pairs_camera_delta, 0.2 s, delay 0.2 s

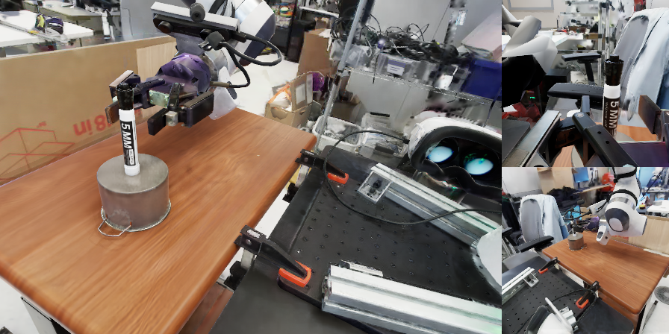R -146 -60 361, -30 57 -77, -95 -28 16, 54. Camera 315, 15 -82 -56

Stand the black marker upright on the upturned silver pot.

position x=+15 y=-30 z=+31 rotation rx=-0.1 ry=-0.2 rz=-0.4 grip=-1
